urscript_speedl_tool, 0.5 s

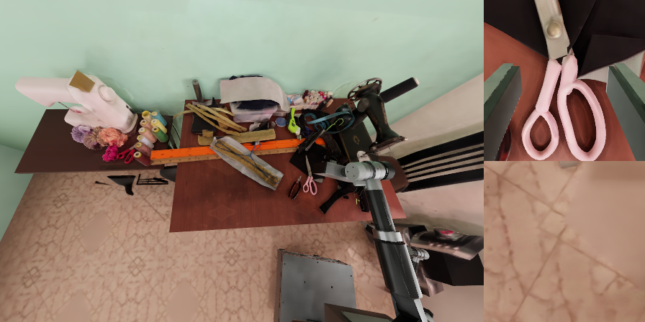R 1072 1149 -73, 9 87 48, 99 -1 -16, 82. L 412 614 180, 6 97 25, 97 0 -24, 36. Base. Head 20 24. Camera 715, 5 93 36, 100 -5 0

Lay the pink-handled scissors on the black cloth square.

speedl(in_tool([0.000, 0.000, 0.000, 0.00, 0.00, 0.00]), a=5) # right
rq_move(0) # right
speedl(in_tool([-0.003, 0.015, -0.107, -0.01, 0.18, 0.02]), a=5) # left
rq_move(142) # left
set_base([0.000, 0.000, 0.000])
set_head([0.00, 0.00])
